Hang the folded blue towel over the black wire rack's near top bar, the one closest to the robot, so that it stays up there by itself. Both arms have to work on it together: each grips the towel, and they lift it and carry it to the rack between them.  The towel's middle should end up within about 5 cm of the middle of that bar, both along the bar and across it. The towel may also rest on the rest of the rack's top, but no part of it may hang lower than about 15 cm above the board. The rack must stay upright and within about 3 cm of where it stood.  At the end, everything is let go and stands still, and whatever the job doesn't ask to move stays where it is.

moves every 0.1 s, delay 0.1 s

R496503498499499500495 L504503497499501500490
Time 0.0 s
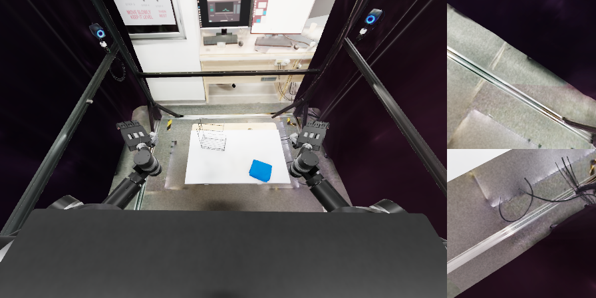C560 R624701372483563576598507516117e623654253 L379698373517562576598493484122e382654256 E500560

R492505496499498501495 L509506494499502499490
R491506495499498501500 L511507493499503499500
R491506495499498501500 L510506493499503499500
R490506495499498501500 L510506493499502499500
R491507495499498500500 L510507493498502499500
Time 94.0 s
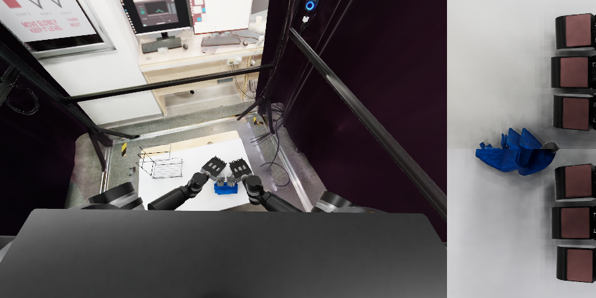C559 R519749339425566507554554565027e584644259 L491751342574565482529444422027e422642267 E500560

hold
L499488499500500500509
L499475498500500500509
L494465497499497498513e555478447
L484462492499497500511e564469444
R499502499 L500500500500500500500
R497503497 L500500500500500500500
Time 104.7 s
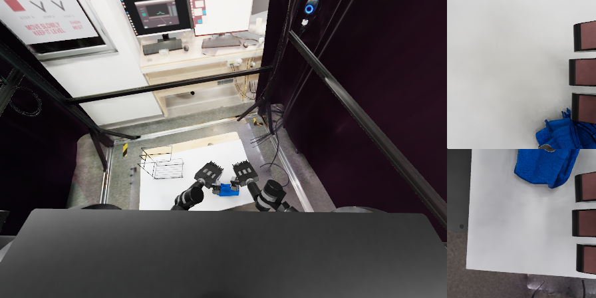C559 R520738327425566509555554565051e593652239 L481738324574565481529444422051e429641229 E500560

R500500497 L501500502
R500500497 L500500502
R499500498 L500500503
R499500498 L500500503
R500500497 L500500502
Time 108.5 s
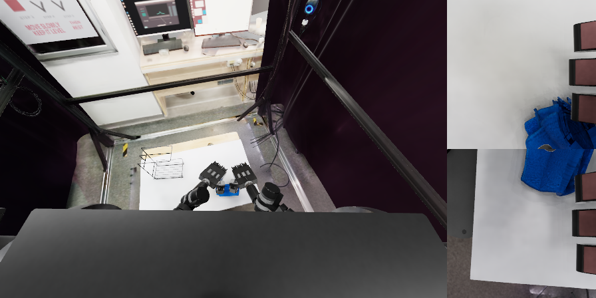C559 R519741324425565508554555564051e591652238 L487741324574565481529444422051e430641234 E500560

R500502500 L502501499
R500502500 L502501500
L501502500
R499501500 L502502500
R499502500 L502501500
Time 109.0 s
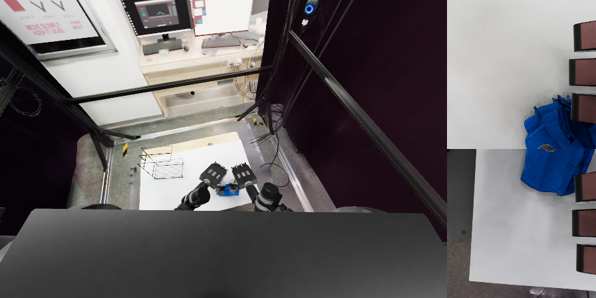C559 R518742324425565508554555564051e591652239 L487742324574565481529444422051e430641235 E500560

hold
R500501500 L501501500
R500502500 L501502500
L500502501
R499501500 L500502501
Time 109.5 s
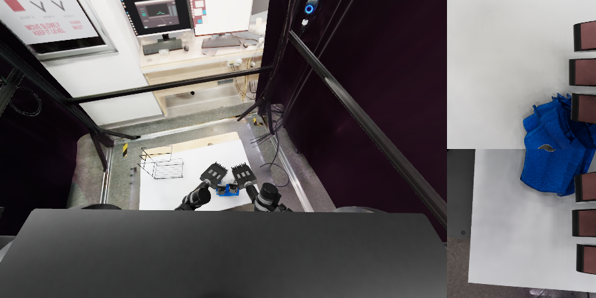C559 R518742324425565508554555564051e590652239 L488743324574565481529444422051e430641236 E500560

R499502500 L501501500
Re503500505 L501501500
R500501501e503500505 L500501501
R501501502 L500501501
R500502501 L500502501
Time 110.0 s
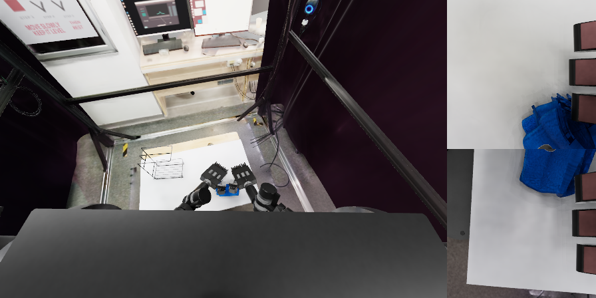C559 R518743324425565508554555564051e591652241 L488744324574565481529444422051e429642237 E500560

R500502501 L501502502
R500502501 L501501502
hold
R500500502 L500500501
R500501502 L500501502
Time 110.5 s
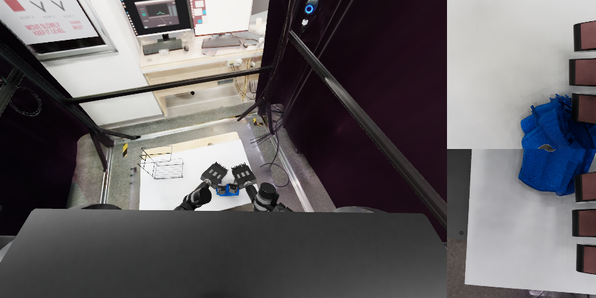C559 R518744325425565508554555564051e590652241 L488745325574565481529444422051e429642239 E500560

R500501502 L500501502
R500501502 L500500502
R500501502 L500500502
R500501502 L500501502
R500502502 L500501502
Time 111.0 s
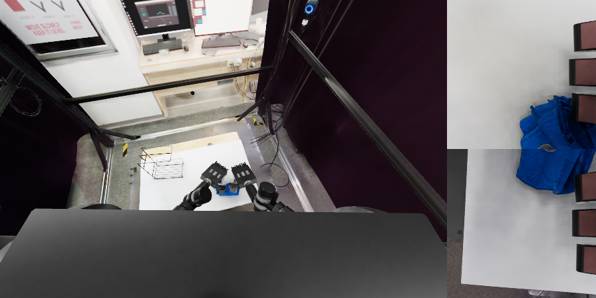C559 R518744326425565508554555564051e590651242 L488745326574565481529444422051e429642240 E500560

R500502502 L500501502
R500501502 L500501503
R500501502 L500501503
R500501501 L500501502
R500502501 L500501502
